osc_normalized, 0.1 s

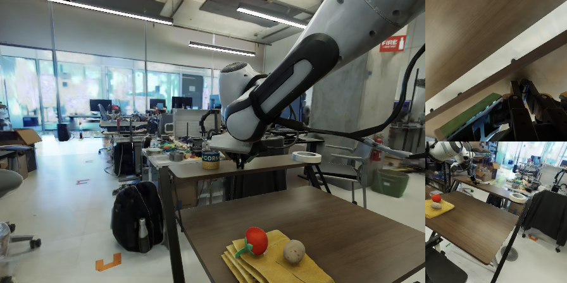R 840 133 144, 39 -34 -85, 66 75 0, 13. Camera 237 499 341, 91 -39 -17, -39 -92 3

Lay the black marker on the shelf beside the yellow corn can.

[0.000, 0.000, 0.000, -0.001, -0.004, -0.006, 0.34]
